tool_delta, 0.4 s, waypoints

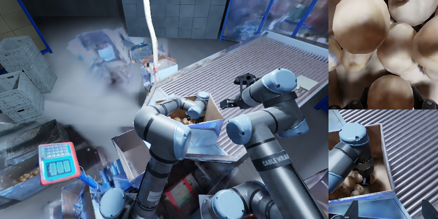R 328 523 483, -1 88 47, 100 1 0, 88. L 236 911 611, 0 99 -17, 6 17 98, 61. Camera 973, -1 74 67, 100 1 0

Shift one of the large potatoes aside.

L496503516500500500511
